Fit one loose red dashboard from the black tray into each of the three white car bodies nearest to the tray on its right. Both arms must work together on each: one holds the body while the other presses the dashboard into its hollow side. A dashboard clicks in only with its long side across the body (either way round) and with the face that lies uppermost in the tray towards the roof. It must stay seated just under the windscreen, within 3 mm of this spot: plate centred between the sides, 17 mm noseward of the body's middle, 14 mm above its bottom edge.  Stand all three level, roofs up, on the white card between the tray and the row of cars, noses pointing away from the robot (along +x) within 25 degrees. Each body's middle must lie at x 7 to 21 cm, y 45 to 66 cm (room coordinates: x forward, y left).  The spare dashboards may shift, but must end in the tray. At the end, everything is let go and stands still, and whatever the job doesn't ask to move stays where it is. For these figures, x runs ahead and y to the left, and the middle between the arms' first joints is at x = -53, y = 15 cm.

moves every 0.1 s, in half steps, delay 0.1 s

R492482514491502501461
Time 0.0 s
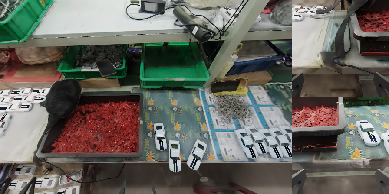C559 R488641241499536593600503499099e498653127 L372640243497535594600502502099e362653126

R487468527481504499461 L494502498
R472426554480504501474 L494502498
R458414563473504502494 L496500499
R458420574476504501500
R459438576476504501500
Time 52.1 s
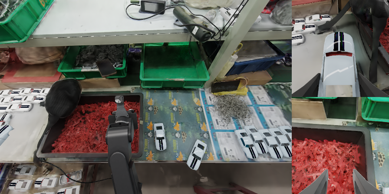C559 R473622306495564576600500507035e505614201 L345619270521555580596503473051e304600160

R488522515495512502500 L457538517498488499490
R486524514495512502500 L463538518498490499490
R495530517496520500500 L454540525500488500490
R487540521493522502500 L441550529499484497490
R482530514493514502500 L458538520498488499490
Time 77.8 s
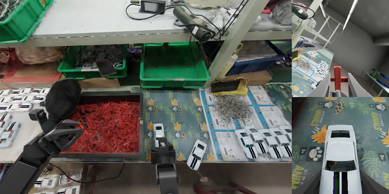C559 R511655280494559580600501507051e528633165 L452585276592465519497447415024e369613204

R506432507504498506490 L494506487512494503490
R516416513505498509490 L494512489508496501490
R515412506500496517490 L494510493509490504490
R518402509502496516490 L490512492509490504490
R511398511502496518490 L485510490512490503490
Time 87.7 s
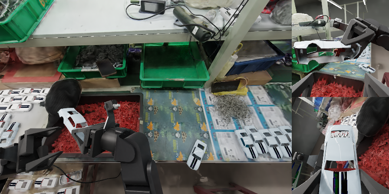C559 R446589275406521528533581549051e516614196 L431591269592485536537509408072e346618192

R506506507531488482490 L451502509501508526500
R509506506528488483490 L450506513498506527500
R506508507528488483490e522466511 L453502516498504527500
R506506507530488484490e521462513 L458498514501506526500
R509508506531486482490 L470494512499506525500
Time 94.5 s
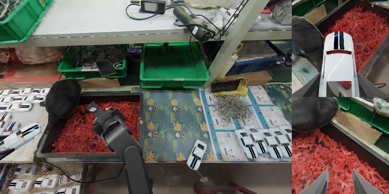C559 R451614301446550568574491566034e511609202 L383602268556557561568510428051e311593178

R491568544487538506500 L427508478501466498490
R488574541490534505500 L434514483501468498490
R490580537488530504500 L441520487501472498490
R492566525488522502500 L458514492501482498490
R494568521488520502500 L461518495500484500490
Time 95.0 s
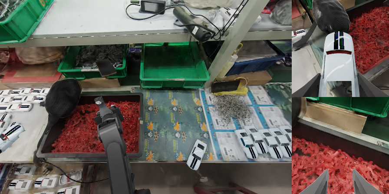C559 R451628312468554578592497540034e498611205 L366607266538556574587506451051e306596167

R496564526495524502500 L454520503500480500490
R492576527491524501500 L450530502498480499490
R487560510489514500500 L465518501500488500490
R492534499491504501500 L461524506500486500490e499512487
R500508500 L446536517500480500490
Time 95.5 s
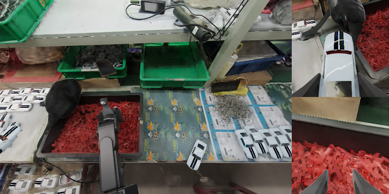C559 R450641318480557580597499525034e489608208 L359613267529555578593504463051e305598164

L444548517496480499490
L450554519496482499490
L456552524499482497490
L456560525497482497490
L471542514496490499490
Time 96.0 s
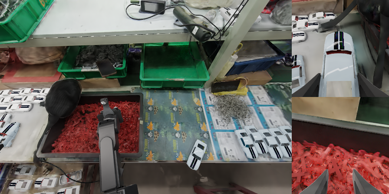C559 R450641318480557580597500524034e489608208 L346623272516555582598503479051e306602162

L468542515496490499490
L463548522498486499490
L458566524496482499490
L461570521496484499490
L460572519496486499490
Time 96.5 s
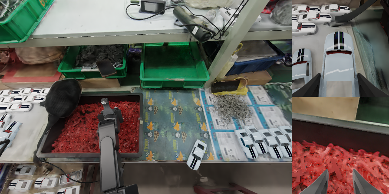C559 R450642318480557579597500524034e489608208 L337634278507555583600500491051e309606164

L469558514496490499490e520526508
L476556508496492500490e519524505
L486550508499494497490
L484542507498494499490
L486532503
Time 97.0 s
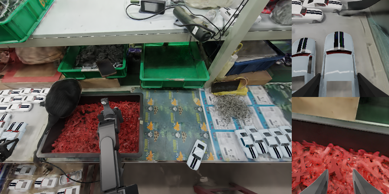C559 R450642318480557579597500524034e489608208 L332648281502556583600499498051e314611166

L493526502
L498522499
Re507492505 L500522500
Re507492505 L501522498
L501520498
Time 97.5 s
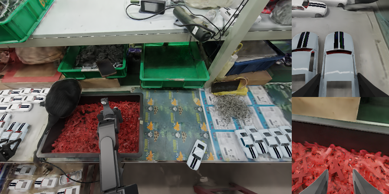C559 R449641318479557579597502524034e489608208 L330652282500556583600499500051e315613167

R506502500 L501520498
R504502500 L501520498
R504502500 L503516499
R503502499 L501512498
L501510498
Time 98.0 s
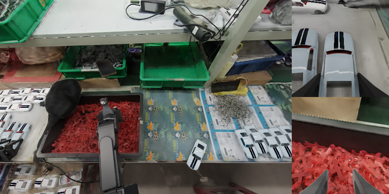C559 R450641318480557579597500524034e489607208 L329655282500555583600498501051e316614168

L503510497
L503508497
L503508497
L503508497
L503508497
L503508499
R500510500 L503502499
R500518500 L501498496
R501530498 L503498497497500501514
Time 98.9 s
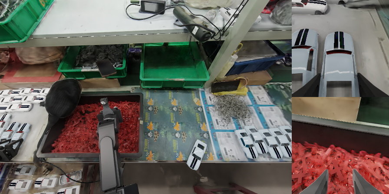C559 R450642318480556580597501524034e489607208 L329655283500555583600499501051e316614168

R496536499 L503498497500500500513
R494536498 L503492497502500501510
R493530497 L500486496
R484516498 L500480494
R477508499 L499470491
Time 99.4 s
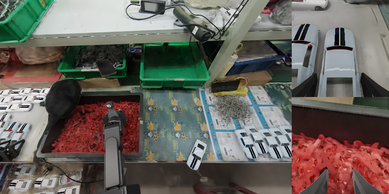C559 R454649318482557580597500522034e489607208 L330656281499557582600499502062e316614167

R478508500 L502464490
R482510497 L498464488
R483512495 L490466492
R483512495 L488466493
R483514493 L490468494
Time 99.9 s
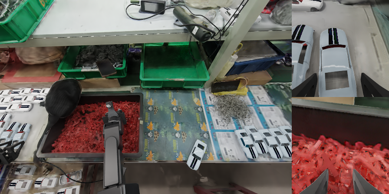C559 R453650319481556581597500523034e488606209 L332654279500558582600500500062e315614166

R483514493 L490468492
R483514495 L490468492
R483514493 L490470492
R484516492 L491474496
R483510495 L490480498
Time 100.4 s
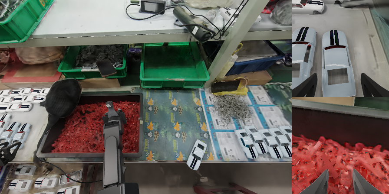C559 R453650320481555581597500523034e487605210 L332651278500557582600500500062e313613164

R483510495 L490482498
R483512493 L490482498
R483510493 L490482498
R483510493 L490482498
R483510493 L491486501
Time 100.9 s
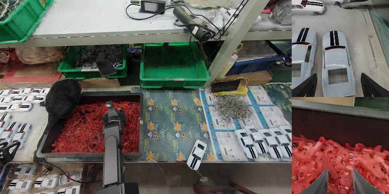C559 R453650320481555581597500523035e487605210 L332649277500557582600500500062e313612164

R485510494 L497494501
R488508493
R490508494
R490508494
R491508494
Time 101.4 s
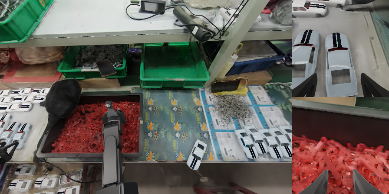C559 R452650320481556581597500523035e487605210 L331648277500557583600500500062e312612163

R491508494
R493500495
R497492497
R494490498500486500489
R496490499502474501489
R519492505503482499494
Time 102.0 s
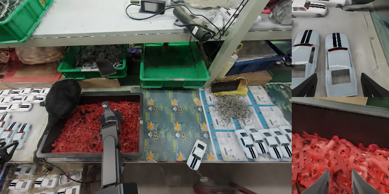C559 R446649318473557578595501533028e487605210 L331648277500556583600499500062e312612163

R537496510501494496500
R543504511
R541502512
R539504511
R536508508
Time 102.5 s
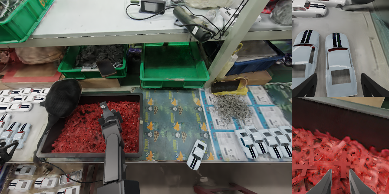C559 R445649318465556575591501541024e487601211 L331648277500556583600499500062e312612163

R534508507
R535508505
R533508504499504497500
R533508504
R533508502497506497500
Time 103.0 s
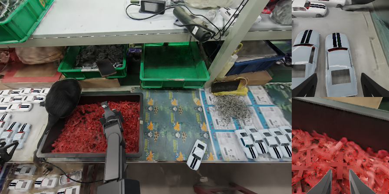C559 R446649319465555576591501541024e487600212 L331648277500556583600499500062e312612163

R532508502497506497500
R531506504
R527508502
R525506501
R517506500
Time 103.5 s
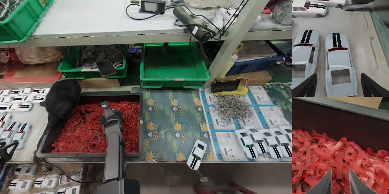C559 R446649319466556576591501541024e487600212 L331648277500556583600499500062e312612163

R511506500
R509506499501504498475 L506476490
R509506499501502498475 L512450481499502497500
R501496496500498500489 L522428476503508497476
R498488495500498500494 L527428476506508496476
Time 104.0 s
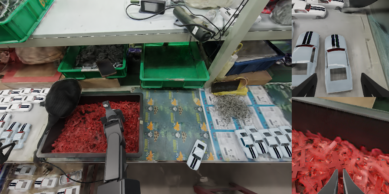C559 R448650319468556576592500538007e487600212 L332642275501557582600498500057e311610162

R499480497502500501494 L529444475502508494486
R500460500503498503494 L543440474504514491500
R500440500505496509494 L550430472506518485500
R505426498508496512494 L556428473507522481500
R503412499511496515494 L562432475509524478500
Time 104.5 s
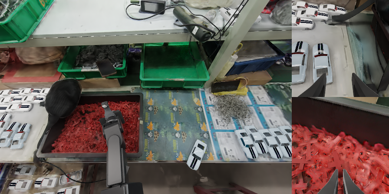C559 R448648316467560573592502540007e491605209 L341626269516554583599487489036e307607157

R499406497515492521494 L563440476507524477500e504514489
R497408490515490523494 L563442476507526477500e507518494
R507418483512490524494 L569444484508524473500
R508420480513488527494 L577454485508526473500
R511422478514490529494 L583460492507526472500
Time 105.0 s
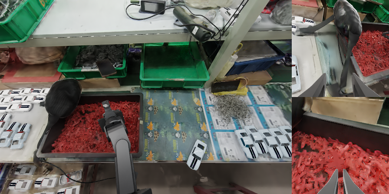C559 R447635311452551571587516547007e499612204 L356610264545542579589468467036e306608155

R511424477514490529494 L576464498507522477500
R511438483512492520494 L558472501507516483500
R513440484512492520494 L558476506505516483500
R510432480511490526494 L566478507504520478500
R513442484511494521494 L561482509505516481500
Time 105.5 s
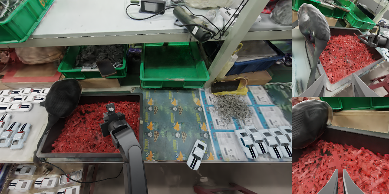C559 R448626304435536567576531557007e504617199 L372602262566528570574455449036e311612160

R516444482512494520494 L557494514503514482500
R511438477510490523494 L567496516504518480500
R514440482511492521494 L566494517503516482500
R517440483511494521494 L571502517500518483500
R515440478510492523494 L573500518501520481500e557530542
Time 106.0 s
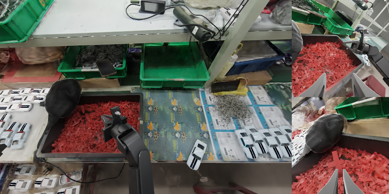C559 R449618298425521562564542564007e507621195 L387597263579513560557448437036e320618168

R515444478512494520494 L569500521501516481500e559530541
R515444478510494519494 L573498518502516479500
R514440475510490523494 L570498519501518481500
R514442480511492521494 L567498520500516483500
R516446481509494521494 L574502519501518481500
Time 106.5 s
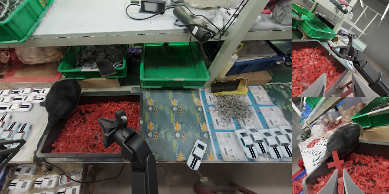C559 R449610291417504555549551570007e507624192 L403595266588497547537443427036e332623177

R515444474510492523494 L577502517502520479500
R514446475512494520494 L573504522498516482500
R513444477512494520494 L574504520498518484500
R511438472510490523494 L577500517501520481500
R510444476511492521494 L574502520500516483500
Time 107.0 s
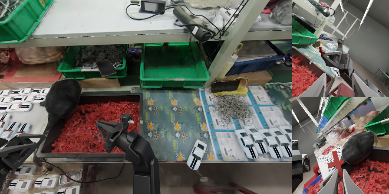C559 R451603285414487548533557575007e507627189 L418592269592480532515442420036e345624186

R508446475511494521494 L578504520499516487500
R509446471510492523494 L574502519499516487500
R505446472511490521494 L574498519499514487500e575486538
R498456484508494514494 L551504512498508495500
R499460487508498512494 L541504512496504499500
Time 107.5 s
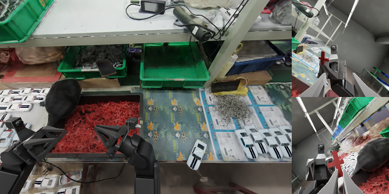C559 R454596279414471541518559579007e507629187 L435591271592467519497444418036e360622195

R500458483510496513494 L538496508
R502460484508496514494 L539492509500502500500
R501462487506496511494 L542492503
R499464487507498509494 L540496503
R500464489507498509494 L531498504
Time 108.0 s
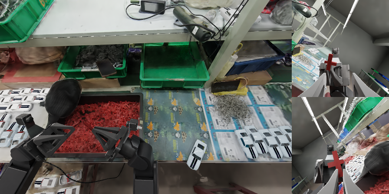C559 R454593277414465538512559580007e506629187 L440589273592465518495443418036e365620198

R500466489507498509494 L527498502500502500500
R499466491508498507494 L530498501
R500466489507498509494 L532498502
R500466489508498507494 L530496501
R501470492508500507494 L523498501
